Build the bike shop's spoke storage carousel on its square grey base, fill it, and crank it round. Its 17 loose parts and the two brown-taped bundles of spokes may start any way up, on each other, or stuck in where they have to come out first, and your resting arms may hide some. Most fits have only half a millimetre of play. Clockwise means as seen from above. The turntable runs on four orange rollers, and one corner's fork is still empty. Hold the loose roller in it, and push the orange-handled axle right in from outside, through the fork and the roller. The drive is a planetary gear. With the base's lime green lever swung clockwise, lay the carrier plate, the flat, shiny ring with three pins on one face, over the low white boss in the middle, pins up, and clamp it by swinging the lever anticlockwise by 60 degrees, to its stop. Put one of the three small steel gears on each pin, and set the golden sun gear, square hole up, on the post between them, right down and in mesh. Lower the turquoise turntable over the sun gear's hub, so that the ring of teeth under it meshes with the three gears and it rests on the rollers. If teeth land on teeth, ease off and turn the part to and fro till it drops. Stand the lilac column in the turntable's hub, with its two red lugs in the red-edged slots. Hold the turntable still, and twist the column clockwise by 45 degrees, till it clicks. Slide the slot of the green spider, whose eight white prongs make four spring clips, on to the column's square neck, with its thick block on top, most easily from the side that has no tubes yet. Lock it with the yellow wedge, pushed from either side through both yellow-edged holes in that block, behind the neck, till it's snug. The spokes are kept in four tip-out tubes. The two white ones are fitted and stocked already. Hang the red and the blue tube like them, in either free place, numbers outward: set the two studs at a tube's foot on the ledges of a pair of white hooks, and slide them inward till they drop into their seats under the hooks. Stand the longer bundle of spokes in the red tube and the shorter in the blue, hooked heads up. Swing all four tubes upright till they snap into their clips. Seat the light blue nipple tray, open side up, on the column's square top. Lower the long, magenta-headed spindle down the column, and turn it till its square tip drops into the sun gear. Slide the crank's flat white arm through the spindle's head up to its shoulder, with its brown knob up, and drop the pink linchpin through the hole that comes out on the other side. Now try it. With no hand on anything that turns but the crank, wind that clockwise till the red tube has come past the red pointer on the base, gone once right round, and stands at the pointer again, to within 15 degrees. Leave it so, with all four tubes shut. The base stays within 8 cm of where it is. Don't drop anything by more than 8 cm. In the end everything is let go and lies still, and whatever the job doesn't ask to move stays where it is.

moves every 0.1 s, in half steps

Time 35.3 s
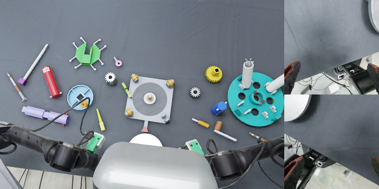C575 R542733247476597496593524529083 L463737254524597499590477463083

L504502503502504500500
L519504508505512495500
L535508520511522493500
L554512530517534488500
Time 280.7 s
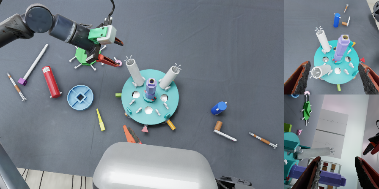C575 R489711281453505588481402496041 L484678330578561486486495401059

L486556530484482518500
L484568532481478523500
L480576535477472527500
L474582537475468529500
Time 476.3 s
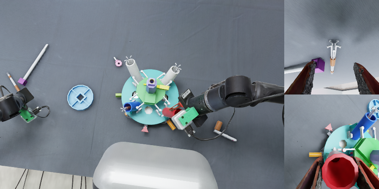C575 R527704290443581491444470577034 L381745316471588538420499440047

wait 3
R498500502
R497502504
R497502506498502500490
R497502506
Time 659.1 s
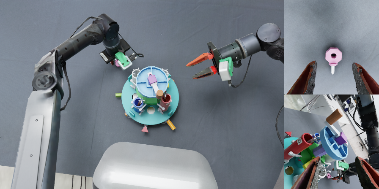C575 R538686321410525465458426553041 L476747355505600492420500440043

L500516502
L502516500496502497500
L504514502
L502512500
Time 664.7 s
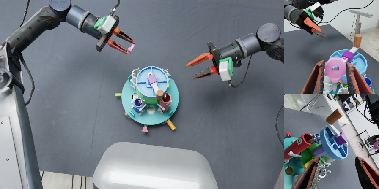C575 R538686321410525465458426553041 L494677334587517453451507413025

L512500480493498493490
L515498478493498491490
L519498472491498489490
L519500472491498489490
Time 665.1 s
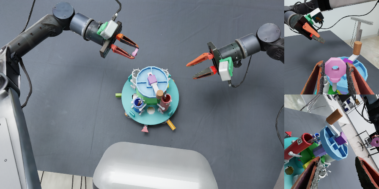C575 R538686321410525465458426553041 L497676330588509454454505411025

L519500474491498489490
L514500480493498493490
L514500480493500493490
L514498480495498491490
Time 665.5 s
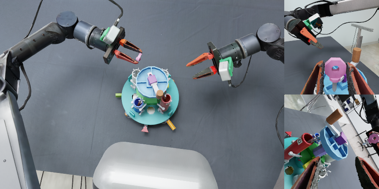C575 R538686321410525465458426553041 L500676327590501456456503410025

L515500478493498493490
L513500478493500493490
L512498482495500493490
L512498484495498495490
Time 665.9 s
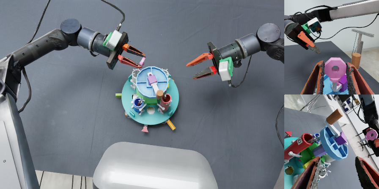C575 R538686321410525465458426553041 L502676324590496457457502410025

L512500484495498495490
L510498487495500495490
L509500489495500495490
L509500489
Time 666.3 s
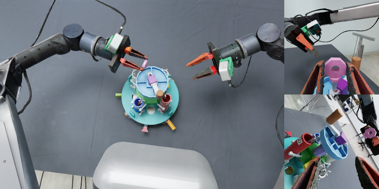C575 R538686321410525465458426553041 L504677322590492458458501409025

L509500489498500496490
L509500491
L509500491496500497490
L509500489
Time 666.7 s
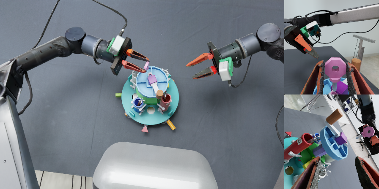C575 R538686321410525465458426553041 L505677320591489459459500409025

L509500489498500496490
L509500491498500496490
L507500491
L507504493
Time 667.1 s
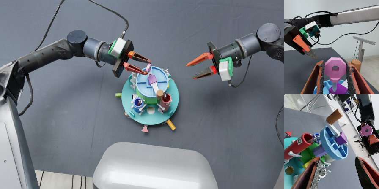C575 R538686321410525465458426553041 L506677319591487459459500409025

L507506495
L508506497
L506504497
L506500497
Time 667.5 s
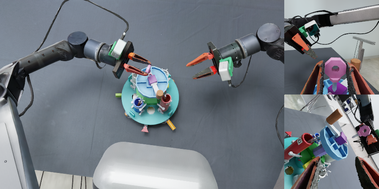C575 R538686321410525465458426553041 L507678319590487459459499409025

L506498499
L506498499
L506498497
L504498500
L504500500
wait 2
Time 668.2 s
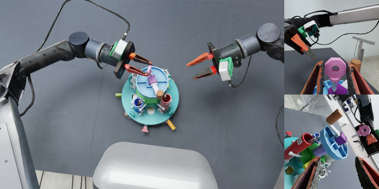C575 R538686321410525465458426553041 L507678318590487459459500409025

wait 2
L500504500
L500506500
L502510500
L504512500
L504512500
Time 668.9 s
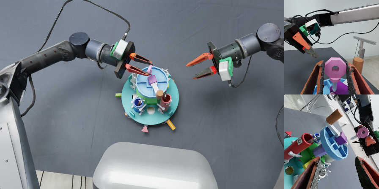C575 R538686321410525465458426553041 L508680319591487460459500409025

L502512500
L502512500
L502512500
L502512498
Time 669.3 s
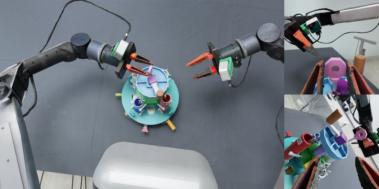C575 R538686321410525465458426553041 L508681320591487460460499409025

L502508498
L500506498
L500506498
L500506496
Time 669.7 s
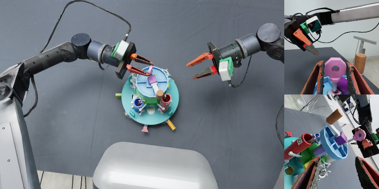C575 R538686321410525465458426553041 L508682320591487460460499409025

L500508496
L500510496
L500510496
L500510496
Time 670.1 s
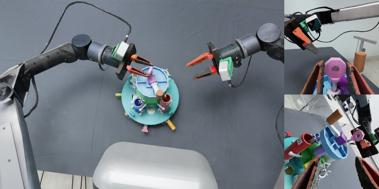C575 R538686321410525465458426553041 L508683319591487460459499409025

L500510498
L498510500500500502490
L498508500
L498506500
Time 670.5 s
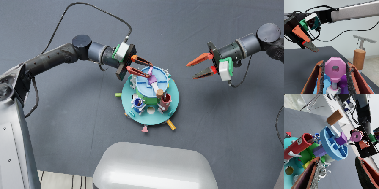C575 R538686321410525465458426553041 L508684319591487460459500409025

L498510500
L498514498
L500514498
L500510498
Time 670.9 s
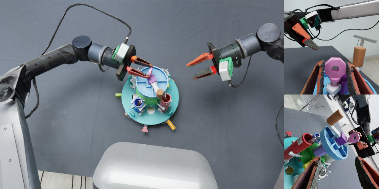C575 R538686321410525465458426553041 L508686319591487460460499409025

L500510498
L498510498
L498514500
L500510500
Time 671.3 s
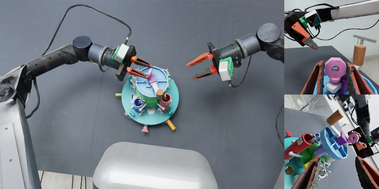C575 R538686321410525465458426553041 L508686319590487459459499409025

L500510500
L500510498
L498510498
L498510498
L498506498
L500502498
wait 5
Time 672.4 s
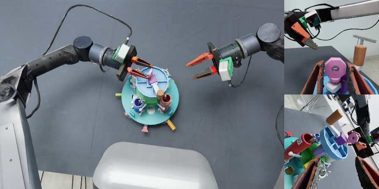C575 R538686321410525465458426553041 L509686319590487459459499409025

hold
hold
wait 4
L498502500500500500521
L498502500500500500521
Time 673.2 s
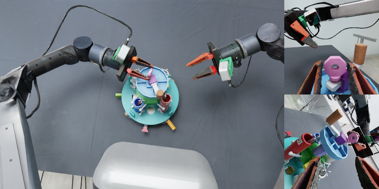C575 R538686321410525465458426553041 L508688319591488459459500409036

L498498502498500498516
L500490504
L500490502
L500492502
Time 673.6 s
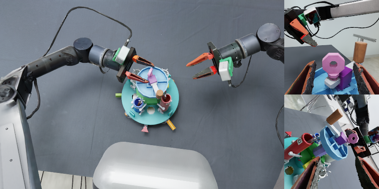C575 R538686321410525465458426553041 L508688319591487460459499409046

L500494502
L502496502
hold
hold
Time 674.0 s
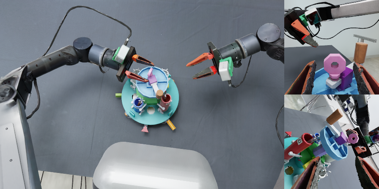C575 R538686321410525465458426553041 L508688319591487460459499409046

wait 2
R494498497496504497500 L488500503
R489496495493510493500 L479502509
R491496493495512489500 L471504514
R495494493495512489500 L470506516
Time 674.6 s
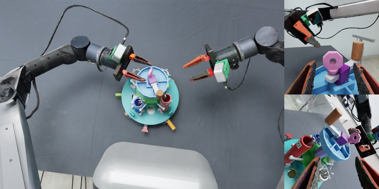C575 R536687319410528468458432559041 L505688320590487459458499409046

R497492494495512491500 L467500514
R497492494497510492500 L469492510
R498494496497508492500 L469486508
R496492497497508492500 L469484508
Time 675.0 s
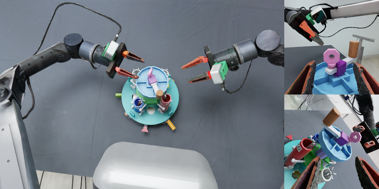C575 R534686318409532473458437565041 L500686322590487459459499409046

R494492497497510492500 L468484506
R496492497497508494500 L470486506
R498494498497506494500 L470486504
R498496498497506494500 L472482501
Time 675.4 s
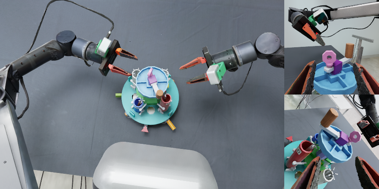C575 R533686317410535476459440569041 L495684323591487460459499409046

R496494497499508494500 L472480501
R498494496499508494500 L472480501
R498492498499506494500 L472480499
R498494500497506494500 L472480499
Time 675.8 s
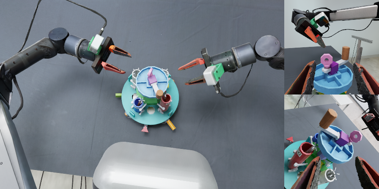C575 R532685316410539479459444572041 L490680323591487460459499409046

R496494498497506494500 L472480499
R496494498500506496500 L474482499
R498494498500506496500 L476482499
R498494498497508494500 L474482499
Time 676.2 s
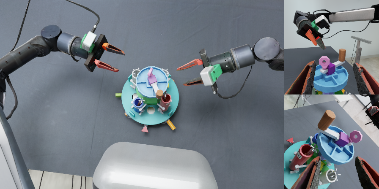C575 R531685316411541482460447575041 L486677324591487460459499409046

R496494497497508494500 L472480499
R496494497499506494500 L472480499
R496494498499506494500 L472480501
R496492498497506494500 L474480499
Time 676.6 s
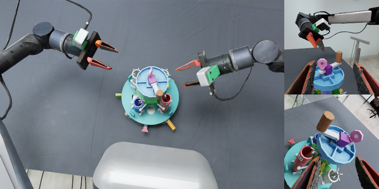C575 R530684315412544485462451579041 L481673324591487460459499409046

R496492498497506494500 L472482501
R498494498500506496500 L474482501
R498494498500506496500 L474482501
R498494498497506494500 L474482501
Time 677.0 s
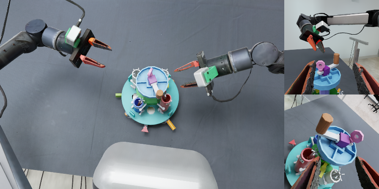C575 R529684314413547487464455581041 L477669324590487459459499409046

R496494498499506494500 L472482501
R494492499499506494500 L472482501
R496492497497506494500 L470480504
R496492498498506496500 L470480504
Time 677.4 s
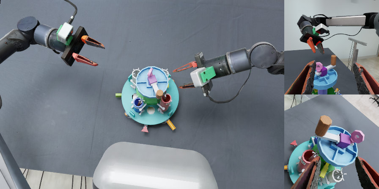C575 R527684313414550489465459584041 L472666324590487459458499409046

R496494498500506496500 L470480506
R496494498500506496500 L472484503
R496494497499506494500 L472484503
R496494498499506494500 L472484503
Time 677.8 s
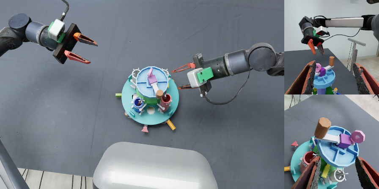C575 R527683313416553492467462586041 L467662324590487459458499409046

R494492497499506494500 L470482506
R494492499498506496500 L470480506
R494492497498506496500 L472480503
R494494499497506494500 L472480503
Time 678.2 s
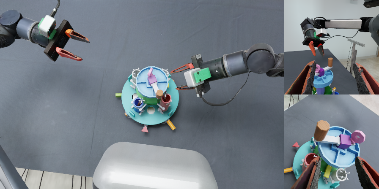C575 R526683312417555494470465589041 L463659325590487459458499409046

R494492497499506494500 L470482504
R494492497500506496500 L472484503
R491492495500504496500 L474484503
R492494497497506494500 L472482503
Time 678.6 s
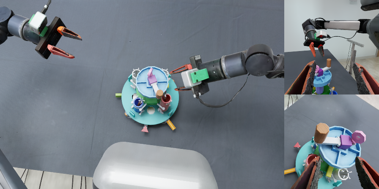C575 R525682311419558496473468591041 L459656325590487459458499409046

R492494497497506494500 L470480504
R491492495499506494500 L470480504
R489492493499504494500 L472482503
R487492494499504494500 L472482503
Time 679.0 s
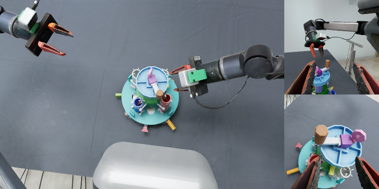C575 R524682311422562499477473593041 L454652325590487459458499409046

R487494495497504494500 L474482503
R480490488493510489500 L482490504
R476488485490518481500 L490496503
R478488487496508486500 L496500500
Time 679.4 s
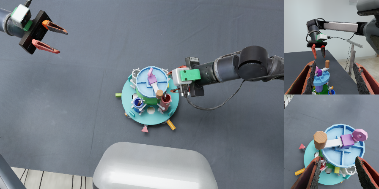C575 R522681309427568502485481597041 L451650326590487459459499409046

R478488487497506488500
R480492488492514487500
R478490487494510487500
R478490487494508487500
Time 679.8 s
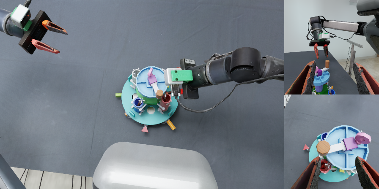C575 R519680307434575505494488599041 L451650326590487459459499409046

R480490488494510487500
R480490488497508488500
R483492490497506490500
R485494492497506490500
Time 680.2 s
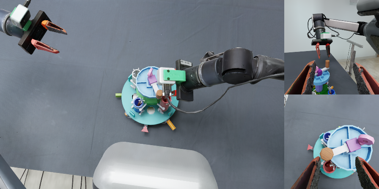C575 R517679306439579506500493600041 L451650326591487460459499409046

R485494492497506490500
R485494490497504492500
R487494492497504492500
R489496493497506492500
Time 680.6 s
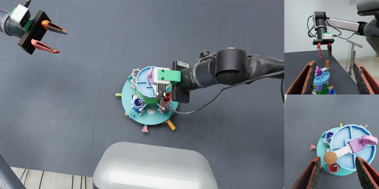C575 R516679305444583506506497600041 L451650326591487460459499409046

R487494494497504492500
R489496493497502494500
R489498493497504494500
R491500495497506494500
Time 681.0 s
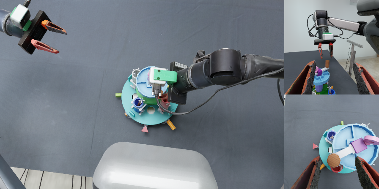C575 R514678304447585506509499600041 L451650326591487460459499409046

R489500495497504494500
R489502495497502494500
R492504497
R494504499
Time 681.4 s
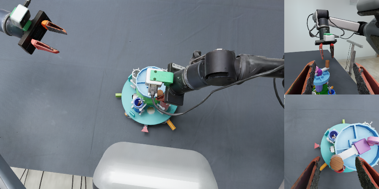C575 R513679303450587505511501599041 L451650326591487460459499409046

R496506500
R498508500
R498506498
R498504498
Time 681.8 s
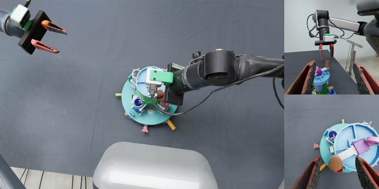C575 R513680303450587505512500599041 L451650326591487460459499409046

hold
hold
R498508498
R498512498
R500516498
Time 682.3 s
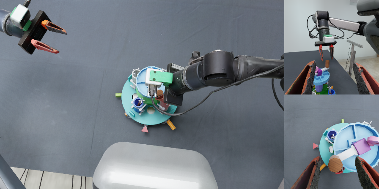C575 R513681303450587506512500599041 L451650326591487460459499409046

R500514498
R500514498
R500512498
R500510498
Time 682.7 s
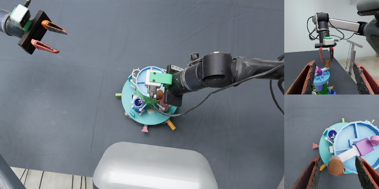C575 R513683303450587506512500599041 L451650326591487460459499409046

R500510496
R502510498
R502510498
R502508500
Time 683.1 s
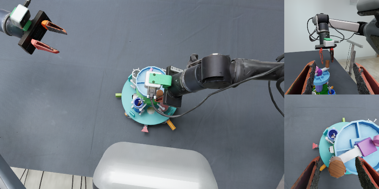C575 R513685303450587505512500599041 L451650326591487460459499409046

R502508498
R502508500
R502510500
R502510500
